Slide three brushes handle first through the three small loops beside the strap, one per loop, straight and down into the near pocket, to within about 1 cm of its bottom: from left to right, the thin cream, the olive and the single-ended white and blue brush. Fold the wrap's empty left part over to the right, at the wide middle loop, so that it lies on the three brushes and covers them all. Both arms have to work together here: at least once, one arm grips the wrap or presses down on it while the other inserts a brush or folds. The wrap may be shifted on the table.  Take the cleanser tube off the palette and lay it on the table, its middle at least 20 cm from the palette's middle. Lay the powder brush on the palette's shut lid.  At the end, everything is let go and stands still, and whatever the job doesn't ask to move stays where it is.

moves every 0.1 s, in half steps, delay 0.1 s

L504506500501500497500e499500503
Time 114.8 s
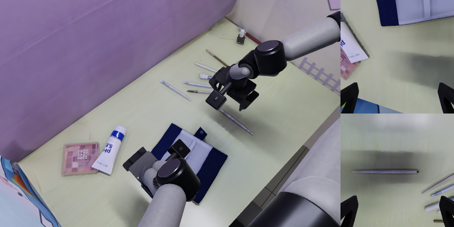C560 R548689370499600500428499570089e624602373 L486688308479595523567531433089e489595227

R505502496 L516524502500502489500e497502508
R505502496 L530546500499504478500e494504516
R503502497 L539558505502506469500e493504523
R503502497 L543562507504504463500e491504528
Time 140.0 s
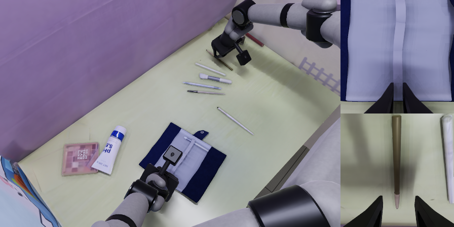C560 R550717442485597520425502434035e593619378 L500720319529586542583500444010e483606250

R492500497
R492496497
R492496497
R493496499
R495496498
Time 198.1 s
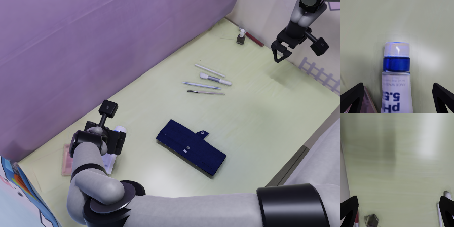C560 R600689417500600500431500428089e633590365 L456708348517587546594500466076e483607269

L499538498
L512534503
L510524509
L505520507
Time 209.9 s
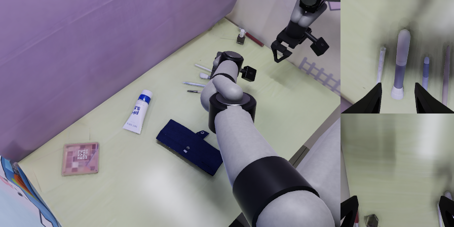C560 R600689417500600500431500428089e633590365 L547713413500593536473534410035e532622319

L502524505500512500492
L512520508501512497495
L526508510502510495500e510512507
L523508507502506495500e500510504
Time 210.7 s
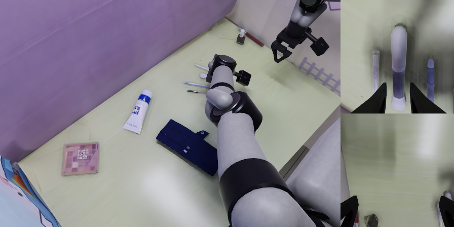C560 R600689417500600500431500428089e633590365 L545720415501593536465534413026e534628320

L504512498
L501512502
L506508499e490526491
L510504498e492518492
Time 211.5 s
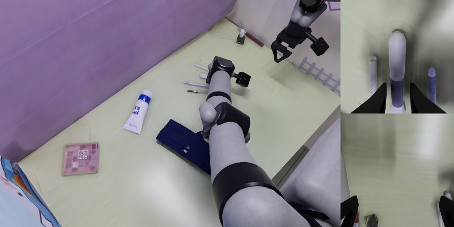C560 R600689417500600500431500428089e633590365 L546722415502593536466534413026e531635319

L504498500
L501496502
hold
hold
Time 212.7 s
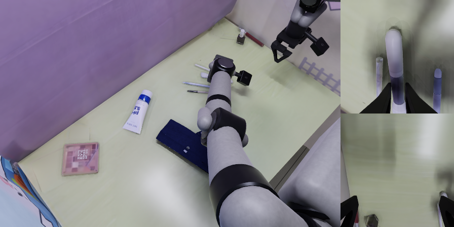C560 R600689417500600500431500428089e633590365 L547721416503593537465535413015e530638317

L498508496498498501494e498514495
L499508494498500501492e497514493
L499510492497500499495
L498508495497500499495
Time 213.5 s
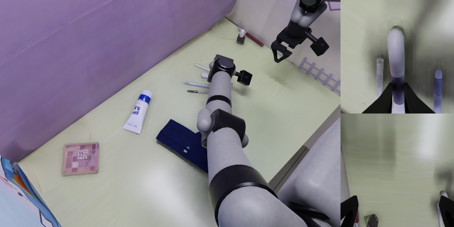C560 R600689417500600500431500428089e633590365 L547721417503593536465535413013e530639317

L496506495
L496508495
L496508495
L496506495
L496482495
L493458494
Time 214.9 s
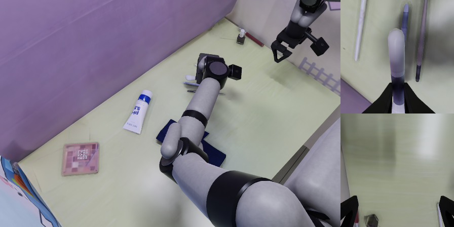C560 R600689417500600500431500428089e633590365 L531706404494594534488533406013e508643302

L462488478503490501500e471486478
L457492477501490502500e471484480
L454484474505488502500
L445480470504486500500
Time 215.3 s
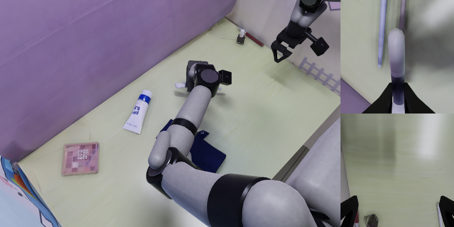C560 R600689417500600500431500428089e633590365 L521707397491594532496532405013e501642296

L458488479503490501500
L456490480503490501500
L456484475504488500500
L446480471506486499500
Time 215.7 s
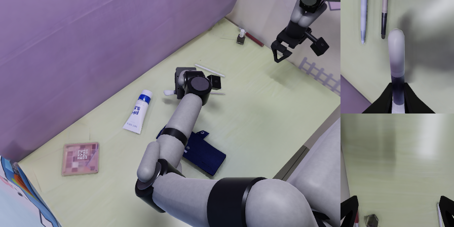C560 R600689417500600500431500428089e633590365 L512707391488594531504532405013e496642289

L454486481504488500500
L457486482504490500500e480482478
L457484477504488500500e479478477
L444480472505486502500
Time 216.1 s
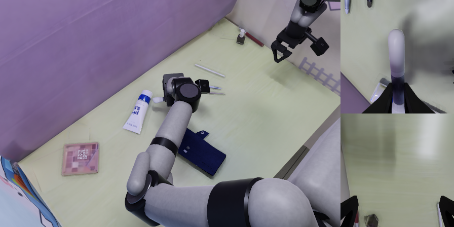C560 R600689417500600500431500428089e633590365 L502707384486594531513532406013e492640283

L458488479503490503500
L461488480503490501500
L456482480504488500500
L445480474506486499500
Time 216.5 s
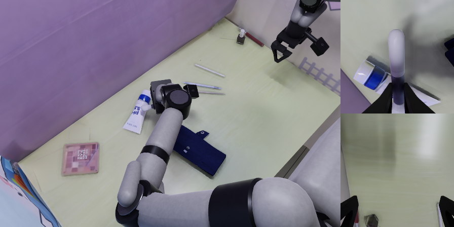C560 R600689417500600500431500428089e633590365 L492707378483594529520532407013e488638277

L458488479504490500500
L460490478503490501500
L460486478504488500500
L447484473507486501500
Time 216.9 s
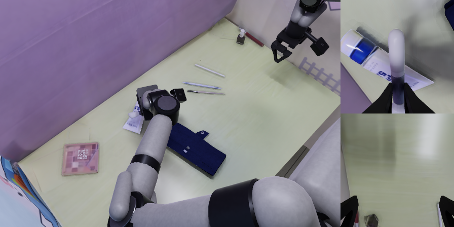C560 R600689417500600500431500428089e633590365 L482706371480594527528532410013e486636272

L458490479503490501500
L464494477502490499500e490482482
L459490476504488498500e490482482
L439486470503484503500
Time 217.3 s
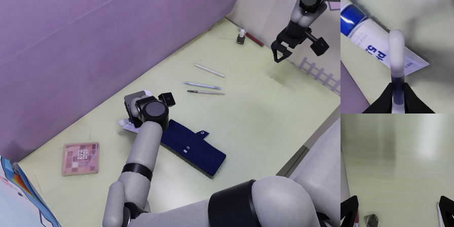C560 R600689417500600500431500428089e633590365 L473707365479594526536532412013e484635267

L452486480504488505500
L460486485505490502500
L456488480504490500500
L441486471504486500500
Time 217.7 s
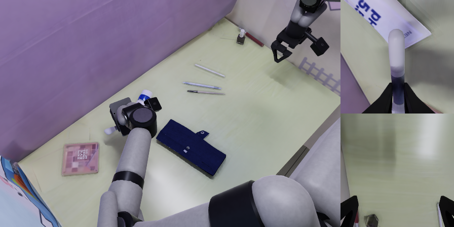C560 R600689417500600500431500428089e633590365 L462706358475594524544533416012e482633262

L460492478503490501500
L467496480503492501500
L457494477503490501500
L442492469503486501500
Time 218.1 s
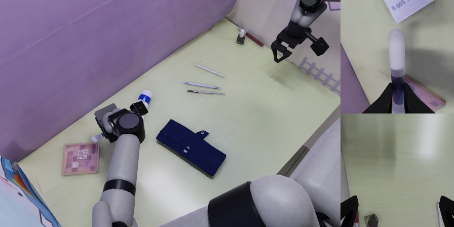C560 R600689417500600500431500428089e633590365 L453705352473594522551533420012e481631258

L455492478503490501500
L463496481503492501500e497486493
L458498479504490500500e498486495
L449494474503488501500
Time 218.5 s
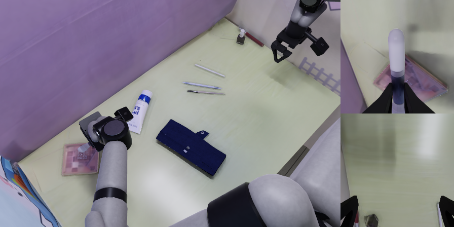C560 R600689417500600500431500428089e633590365 L443707345472594519558532425012e481630255

L459486485503492503500
L472494495503494503500
L478504499503494501500
L478506499504494500500
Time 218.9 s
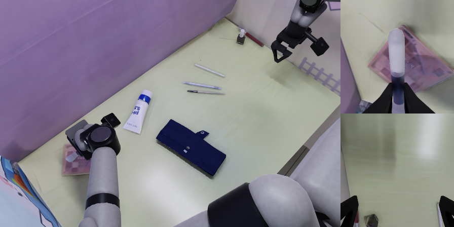C560 R600689417500600500431500428089e633590365 L434707338469594516564533430012e480629253

L486506504504496500500
L494506507
L492504508503500501500
L494500511504500500500
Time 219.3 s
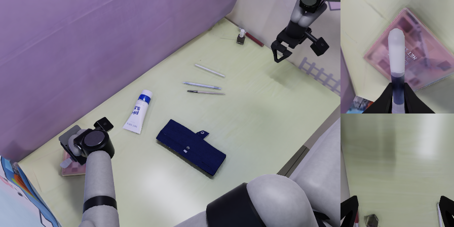C560 R600689417500600500431500428089e633590365 L430709335469594514567532433012e481630253

L497498512504500500500
L497498512504500500500
L496500511504500500500
L499500512
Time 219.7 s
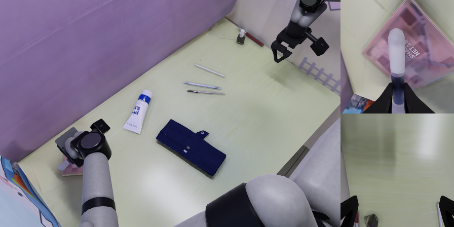C560 R600689417500600500431500428089e633590365 L428710334468594514568533434012e481630253

L505498515
L505494517
L506492519
L505492517
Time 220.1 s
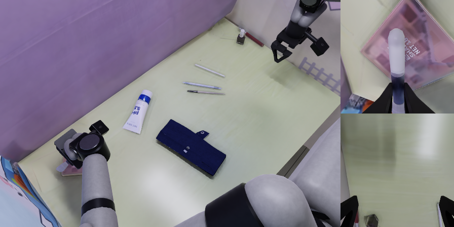C560 R600689417500600500431500428089e633590365 L427711334468594514568533435012e481631253

L505492517
L505494515
L505496511
L503496507
L502496504
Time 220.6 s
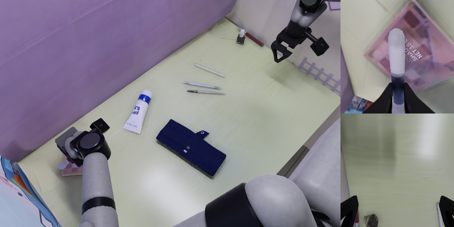C560 R600689417500600500431500428089e633590365 L428710335468594515568534435012e481631254

L501498502
hold
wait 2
L500514500
L500526500
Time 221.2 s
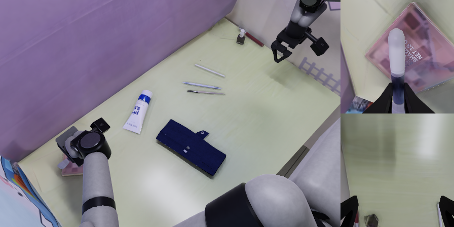C560 R600689417500600500431500428089e633590365 L428710336468594516567534434012e481631254

L499534498
L500532496
L499522498
L498514501
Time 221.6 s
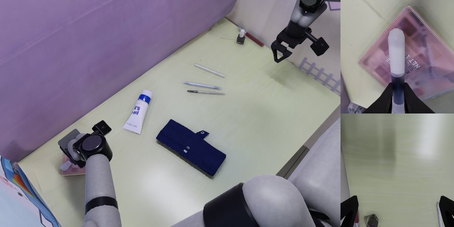C560 R600689417500600500431500428089e633590365 L428715336469594516568534435012e481634255

L497516499
L498520496
L500518496
L501514497
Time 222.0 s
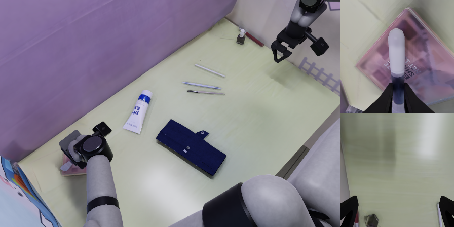C560 R600689417500600500431500428089e633590365 L428718336468593516568534435012e482635256

L497510499
L497508497
L499508494
L500508496
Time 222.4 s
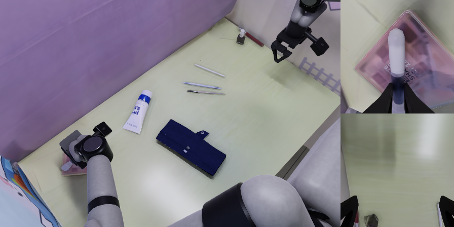C560 R600689417500600500431500428089e633590365 L428718337468593517567535435012e482636257

L499508494
L499508494
L502508495
L502506495
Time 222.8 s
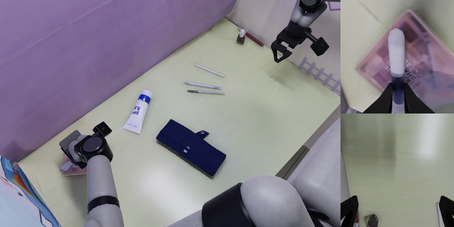C560 R600689417500600500431500428089e633590365 L427718337468593517567535435012e482636257

L502506495
L500506496
L500506496498498501514
L502506495498498501507
L503504497
hold
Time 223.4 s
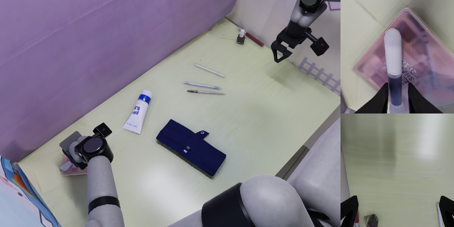C560 R600689417500600500431500428089e633590365 L427719336468593516567535435021e482636257

hold
hold
hold
L506488499499500498510
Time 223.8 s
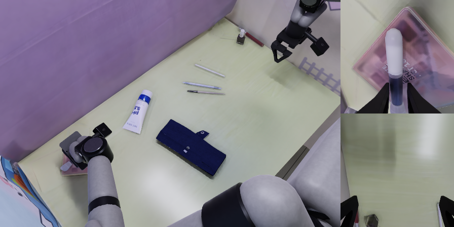C560 R600689417500600500431500428089e633590365 L427719336467593516567535435020e482636257

L509478496499500498510
L518448496502500499540
L512420488502500504540
L506404484502500504540
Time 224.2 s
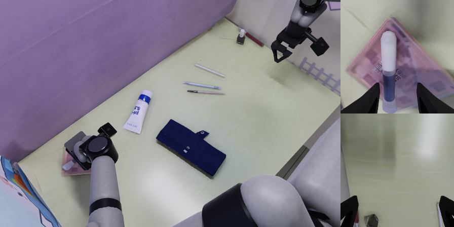C560 R600689417500600500431500428089e633590365 L433716335470594515568532434051e482634254

L502406479502498504529
L503412472502498504517
L508416473501500502506
L499444483
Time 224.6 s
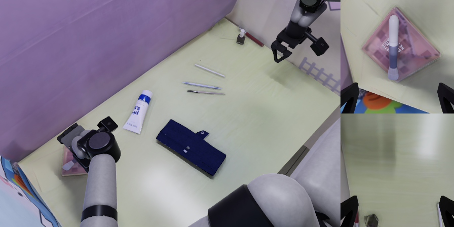C560 R600689417500600500431500428089e633590365 L436700331470594516568533434088e480624246

L489470494
L492488501
L497494503
L496494502
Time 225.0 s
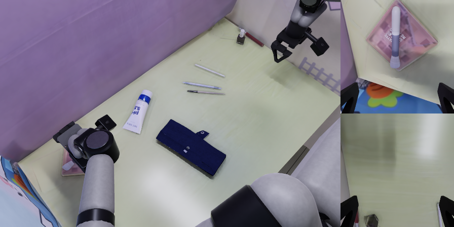C560 R600689417500600500431500428089e633590365 L436695329469594516567534434089e480620243

L496494502
L496494502
L497494503
L499496503
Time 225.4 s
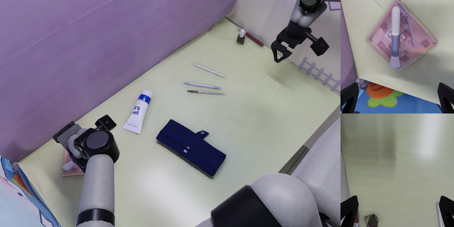C560 R600689417500600500431500428089e633590365 L436695329469594516568533434089e480620243

hold
hold
hold
hold
